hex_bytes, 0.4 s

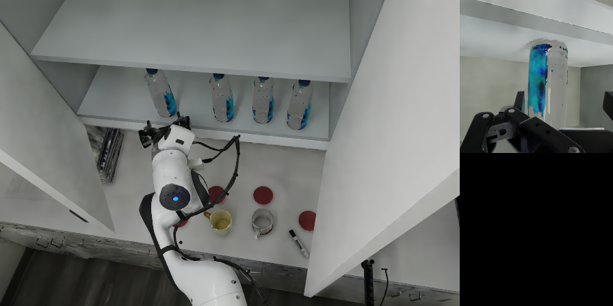R -253 775 573, -25 35 90, -96 3 -28, 88. Camera 1408, -6 87 50, 100 7 0

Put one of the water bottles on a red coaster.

7F77F482980A810801006
